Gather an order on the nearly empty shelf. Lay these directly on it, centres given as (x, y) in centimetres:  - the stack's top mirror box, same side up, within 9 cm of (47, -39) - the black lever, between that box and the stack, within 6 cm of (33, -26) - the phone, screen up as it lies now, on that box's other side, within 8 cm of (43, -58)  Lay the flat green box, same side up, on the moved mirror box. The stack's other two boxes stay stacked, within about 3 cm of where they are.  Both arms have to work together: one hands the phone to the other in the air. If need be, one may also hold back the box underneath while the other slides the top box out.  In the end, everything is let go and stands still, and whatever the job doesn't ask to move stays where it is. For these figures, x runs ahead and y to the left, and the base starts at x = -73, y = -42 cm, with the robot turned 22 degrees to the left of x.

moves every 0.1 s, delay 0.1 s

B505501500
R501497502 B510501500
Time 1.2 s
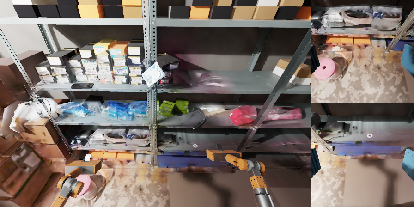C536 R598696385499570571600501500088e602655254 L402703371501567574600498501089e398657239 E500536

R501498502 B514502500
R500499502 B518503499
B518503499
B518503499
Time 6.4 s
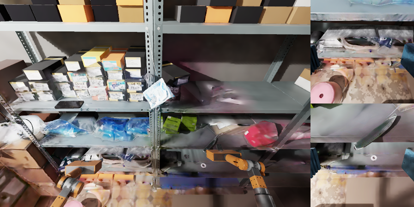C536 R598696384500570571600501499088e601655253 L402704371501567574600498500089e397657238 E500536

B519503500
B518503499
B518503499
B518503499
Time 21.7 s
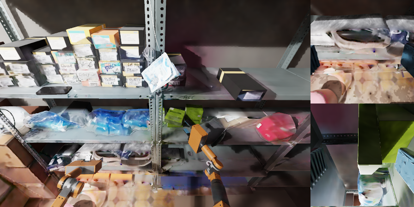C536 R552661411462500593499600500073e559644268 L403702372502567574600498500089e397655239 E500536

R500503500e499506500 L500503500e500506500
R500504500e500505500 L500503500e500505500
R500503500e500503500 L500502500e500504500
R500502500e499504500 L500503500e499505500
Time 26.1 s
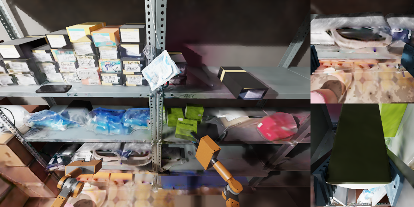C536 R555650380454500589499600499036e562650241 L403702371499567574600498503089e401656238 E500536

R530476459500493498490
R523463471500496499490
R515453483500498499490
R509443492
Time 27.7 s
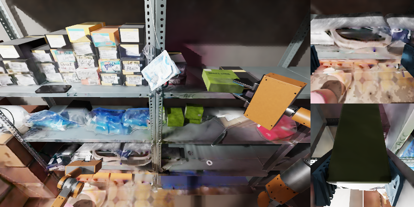C536 R576560368443501582500600499036e603636296 L403702371499567574600498503089e401656238 E500536

R559496523501496500490
R561500524500496501490
R562499523500496501490
R558504521499497500490
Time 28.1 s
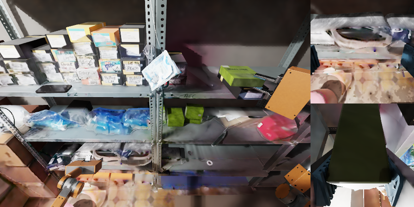C536 R601560378438500578499600499036e618629300 L403702371499567574600498503089e401656238 E500536

R553507519500497500490
R534517510
R517524502
R506522500
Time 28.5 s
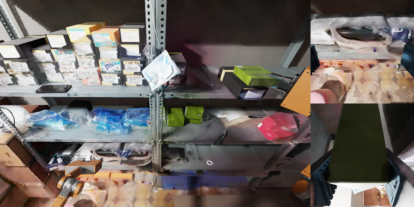C536 R620564384435500576500600500036e628625300 L403702371499567574600498503089e401656238 E500536

R502516500
R500507500
hold
R500500500500500500518
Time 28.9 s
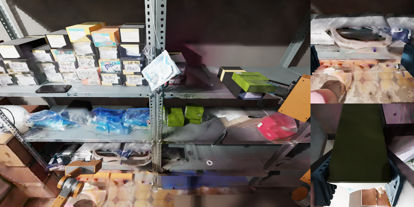C536 R621570384435500576500600500036e628628296 L403702371499567574600498503089e401656238 E500536

R500500500500500500518
R500500500500500500514
hold
hold
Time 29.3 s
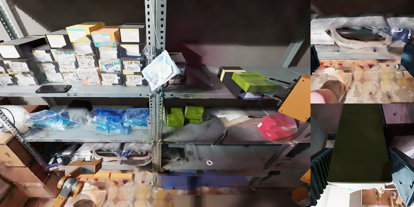C536 R621570384435500576500600500053e627628296 L403702371499567574600498503089e401656238 E500536

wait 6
R498501496500505500500
R495501492500509500500
R489501484500516500500
R486502479499524500500
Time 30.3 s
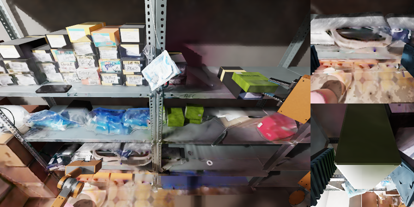C536 R619569382444499583500600500053e623632293 L403702371499567574600498503089e401656238 E500536

R483504476500526500500
R483504476500526500500
R488514489500524500500
R496521502501523500500
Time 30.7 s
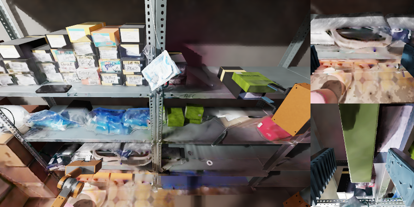C536 R615570373482500598500600500053e608643283 L403702371499567574600498503089e401656238 E500536

R497516513499512500500
R494506522499502500500
R500501527
R499501528
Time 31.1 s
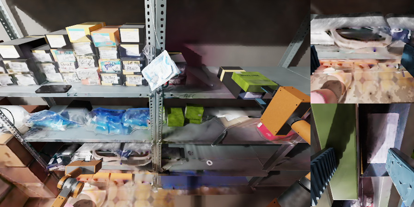C536 R614575380499500600500600500053e593646280 L403702371499567574600498503089e401656238 E500536

R499500528
R499500527
R499500528
R499500528
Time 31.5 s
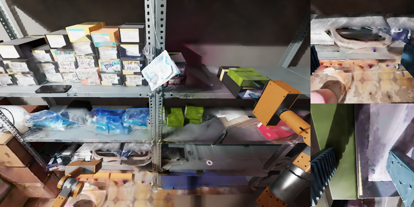C536 R614575392499500600500600500053e591643286 L403702371499567574600498503089e401656238 E500536

R499500528
R499501528
R499501524
R499500519
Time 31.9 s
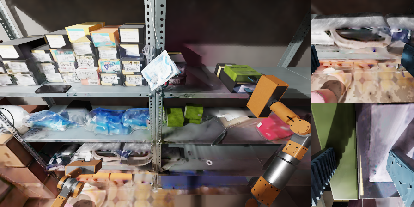C536 R614575404499500600500600500053e590640291 L403702371499567574600498503089e401656238 E500536

R500500510
R500500502
hold
hold
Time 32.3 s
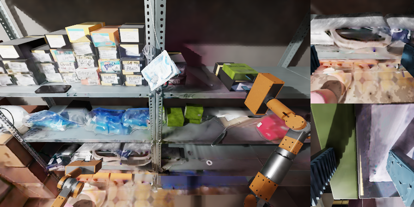C536 R614575408499500600500600500053e589639293 L403702371499567574600498503089e401656238 E500536

R500501491
R500501481
R500504466
R500507454499501498500
R500528465493502488500
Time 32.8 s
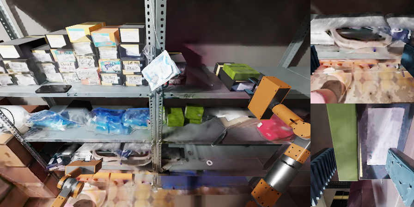C536 R613576397498501600501600500053e590642288 L403702371499567574600498503089e401656238 E500536

R500547480488503481500
R500560490485504477500
R498565495483505473500
R497567496482505473500
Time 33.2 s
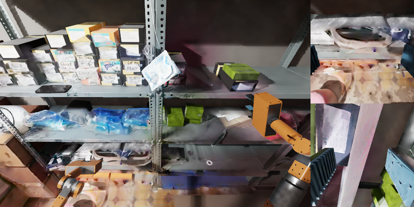C536 R614596388507518598531593481053e592648275 L403702371499567574600498503089e401656238 E500536

R497566497483504474500
R498566498483504474500e497508475
R497566499482504474500e493506480
R496564506479505476500
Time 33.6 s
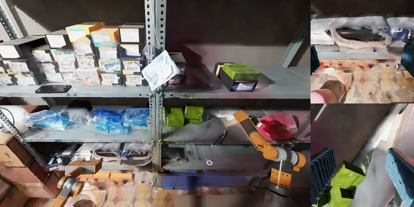C536 R614625388527535590562564456053e590652265 L403702371499567574600498503089e401656238 E500536

R495561514478506479500
R493556524477507481500
R494554531475508482500
R493548534481506487505
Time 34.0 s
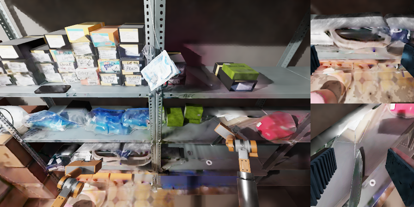C536 R614654394551552569571520433053e582649271 L403702371500567574600498503089e401656238 E500536

R495545532486505492505
R498533522493502496500
R499520514
R500511506
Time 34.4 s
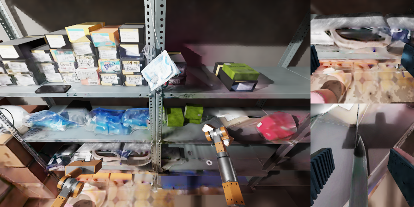C536 R611671406560556557569501427057e577642286 L403702371499567574600498503089e401656238 E500536

R500503501
hold
hold
R506506505
R512511510499501500500
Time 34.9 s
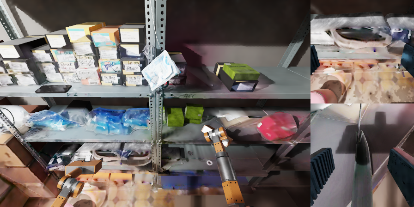C536 R612673407560556557569500427057e578642287 L403702371499567574600498503089e401656238 E500536

R512516508
R509519506
R505519503
R501518500
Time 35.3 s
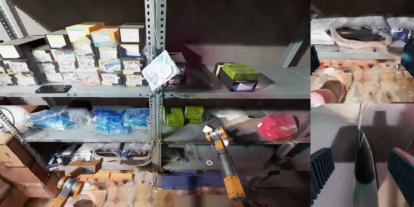C536 R616679410560556557568500427057e581640291 L403702371499567574600498503089e401656238 E500536

R500510500500500500460
R500503500500500500460
R500501500500500500460
R500500500500500500466
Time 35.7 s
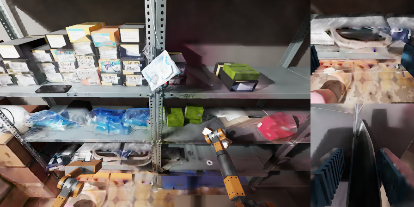C536 R616683410560556556568500427030e581640291 L403702371499567574600498503089e401656238 E500536

R500500500500500500475
R500501500500500500475
R500501500500500500475
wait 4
R500491498 L498493499500499499500
R500482497 L495484499501497498500
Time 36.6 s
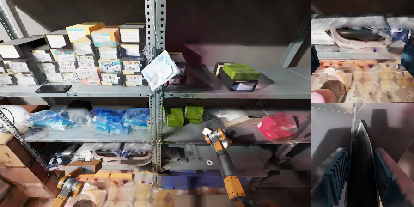C536 R616682410561556556568500427025e581641290 L403702371500567574600498503089e401656237 E500536

R494474484500496500490 L491471500502495497500
R489468470500492500490 L488461499502494495500
R485471457500489500490 L487457499503493495500
R482474448500487500490 L487456500503493495500
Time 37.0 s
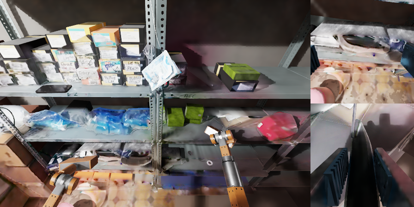C536 R613669401556556561574500433025e581646280 L399689370497565576599492510089e401656237 E500536

R481473446500486500490 L487456500503494495500
R481473446500486500490 L487456500503494495500
R482469453500487499490 L487457500503493495500
R482465459500487499490 L487456500503493495500
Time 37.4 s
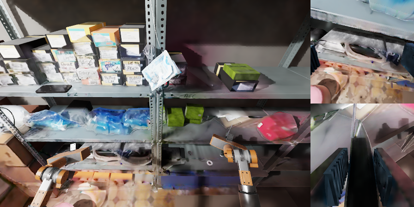C536 R604657378541557571587500450025e584653259 L393670369494563577597484520089e401656241 E500536

R483458470500488500490 L487456500502493495500
R484453478500489500490 L487456500503493495500
R483444489502489500490 L487455501504493495500
R484441496501490500490 L487456501503493495500
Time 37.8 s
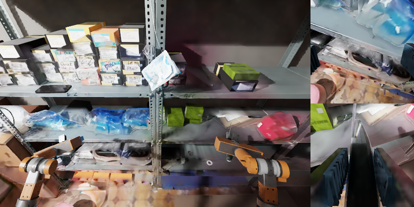C536 R596639365527558577595500467025e588653259 L387651368490561579592476530089e402655249 E500536

R484437501501490500490 L487456501503493494500
R483434503502490500490 L486455502503493492500
R483434503502491500490e488463571 L485456503503492491500
R483434503502491500490e488453572 L484455504503492490500
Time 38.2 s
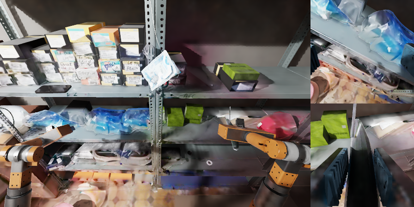C536 R589613365515558580598500482025e585644284 L381633368488560579585465539089e401651264 E500536

R482437505502491500490 L483456504503492488500
R483439508502491500490 L482456505503491488500
R485450518502492500490 L482456505503490486500
R487460527502494500490 L481456506503490485500
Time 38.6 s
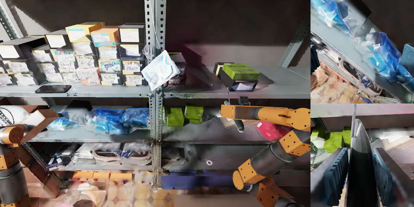C536 R582587367504557582600500496025e581623310 L374615369488559580571449548089e399642283 E500536

R487477538500496500490 L480456507503490484500
R488487547 L480456507504490484500e501461547
R489497554 L480456506504490484500e500458543
R490503560 L481456507503490483500
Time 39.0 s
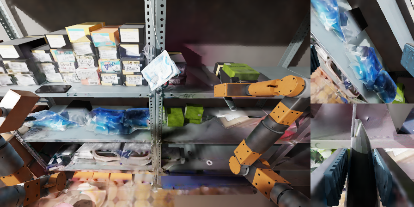C536 R576578386500556583600500501025e578614317 L366597371490558581549432555089e397627303 E500536

R491506561 L483460509503490483500
R491506561 L483461510503489483500
R491505560 L489475519502488482500
R491505559 L495487528503487482500
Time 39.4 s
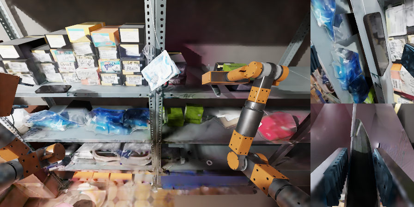C536 R572580413499556583600500501026e576610320 L358581375492557582519420558089e397610316 E500536

R494513539 L500496524502491486500
R497521520 L501500518501494490500
R499521509 L501501509500497495500
R500517501e494510493 L501500502
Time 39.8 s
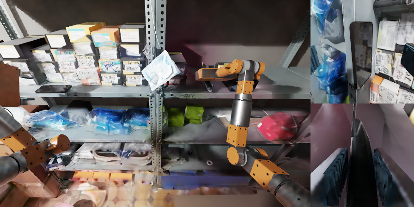C536 R570585428500556583600500501026e575607321 L357579384492557582496418557089e401604320 E500536

R500508499e494505496
R499502500
R500501500500499500528
R499501500500499500528
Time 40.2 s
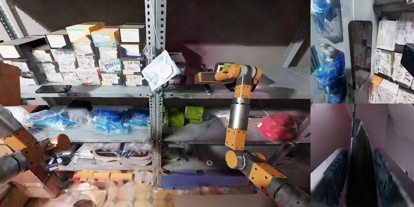C536 R569588428499556583600500501028e574609320 L357579385492557582495418557089e401604320 E500536

R500501500500500500522
R500500500500500500510
hold
hold
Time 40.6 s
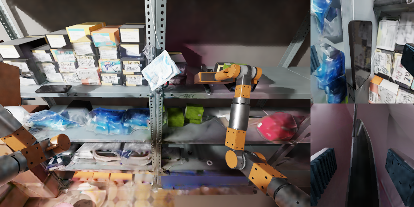C536 R569588428499556583600500501052e574609320 L357579385492557582495418557089e402605320 E500536

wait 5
R500494496 L500508506
R500486491 L501515513
R500480477 L502527521
R500478463 L501536528
R500483451 L501533521
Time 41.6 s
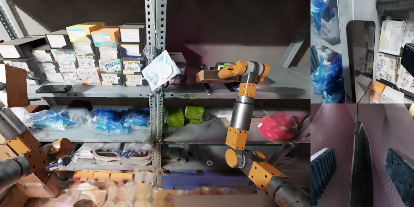C536 R570582420499557582600501501052e574608320 L357586392492556582495417556089e404609318 E500536

R500489443 L501525514
R500492445 L501520507
R499493449 L501517501
R499494465 L500509500
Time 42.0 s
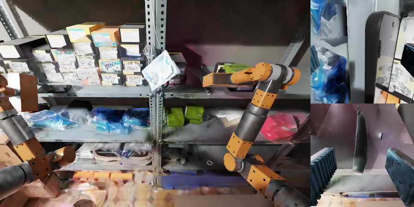C536 R570577397499557582600500501052e572611318 L357596398492557582495418557089e406614314 E500536

R500496479 L500503500
R500498490e494500499
Re494500499
hold
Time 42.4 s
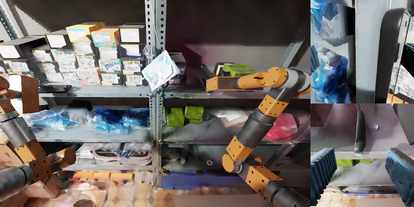C536 R570575388499556583600500501052e571611318 L357598397492557582495418557089e406616314 E500536

hold
hold
L500502500
L500504500
L500503500
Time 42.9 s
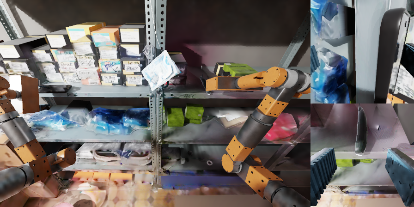C536 R570575388499556583600500501052e570611318 L357598398492557582495418556089e406616313 E500536

hold
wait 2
L500502497
L500503494
L500502492
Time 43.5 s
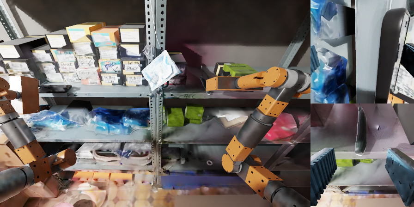C536 R570575388499556583600500501052e570611318 L357598397492556583495417556089e407617313 E500536

L500501490
L500501494
hold
L500494499
